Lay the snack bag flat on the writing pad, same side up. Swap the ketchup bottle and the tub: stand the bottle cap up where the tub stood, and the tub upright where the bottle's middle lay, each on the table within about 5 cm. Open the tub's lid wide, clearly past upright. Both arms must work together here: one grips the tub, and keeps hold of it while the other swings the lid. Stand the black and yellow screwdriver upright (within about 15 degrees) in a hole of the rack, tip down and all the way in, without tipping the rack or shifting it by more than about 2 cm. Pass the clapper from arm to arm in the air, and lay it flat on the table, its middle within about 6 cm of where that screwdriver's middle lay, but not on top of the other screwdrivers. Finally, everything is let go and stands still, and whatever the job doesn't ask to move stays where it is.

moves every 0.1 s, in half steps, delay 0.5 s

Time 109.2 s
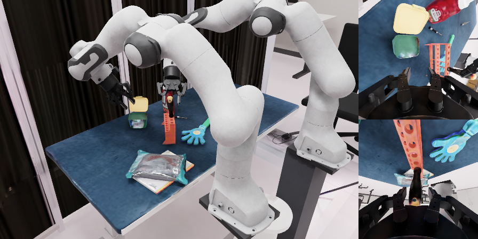C530 R490642529498563422600500497058e581547520 L442650542560580499580440497040e483556464

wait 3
R500476523
R502452544
R503422565
R508398578
R533394583506502494500
R559398583513508490500
R581436566517514489500
R595466546518516487500
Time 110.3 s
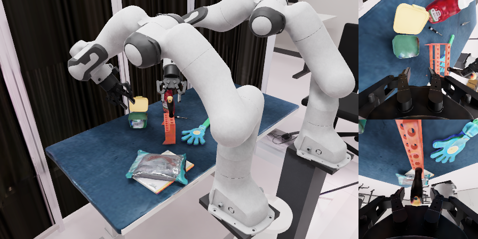C530 R489639533497564423600501497058e582547522 L442650542560580499580440497040e483555464

R603496529518520487500
R605522519520522489500
R605536513521522490500
R605542511521522490500
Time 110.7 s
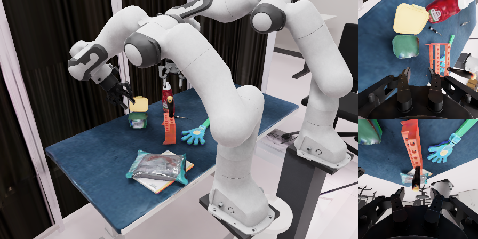C530 R493626547495568427600500493058e586543525 L442650542560580499580440497040e483555464

R581526498514516494500
R578528501513516496500
R578532504516518496500
R586544512517520494500
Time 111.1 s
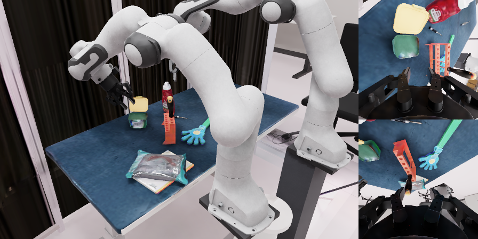C530 R505628555492576435598496483058e594536523 L442650542560580499580440497040e483555464

R569530504513516496500
R571534502511514497500
R569540507511516497500
R575552509514518497500
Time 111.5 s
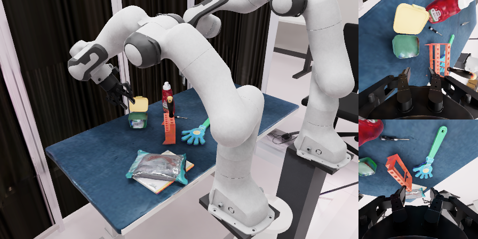C530 R515634558489581443596495474058e601530520 L442650542560580499580440497040e483555464

R562538502510514496500
R558546501508512497500
R554552502510512499500
R554560505510512499500
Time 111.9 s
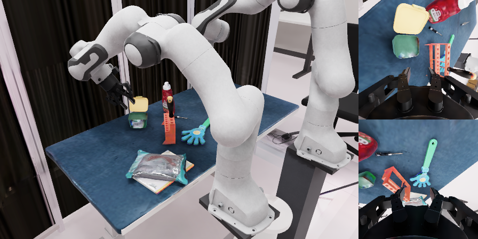C530 R523641562486585450594496466058e605527519 L442650542560580499580440497040e483555464

R545548500507510501500
R537544497504508501500
R525540497501506504500
R520538500501504504500
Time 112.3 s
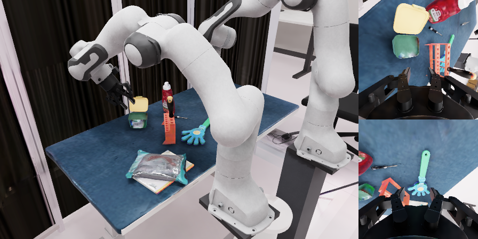C530 R532651565484589457591496458058e608526519 L442650542560580499580440497040e483555464

R517538500
R516536501501502504500
R513532501
R511530503501502504500
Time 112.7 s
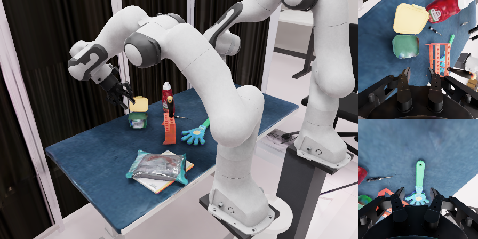C530 R537657566483590460589497455058e607526519 L442650542560580499580440497040e483555464

R510526501
R508526500500502503500
R508526500500502503500
R507520499
